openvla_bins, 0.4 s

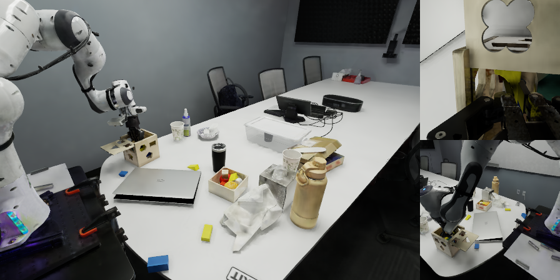R -379 32 1177, 20 94 28, -75 -3 66, 13. Camera 639, -1 -90 -44

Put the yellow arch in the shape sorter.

128 129 128 128 128 128 0
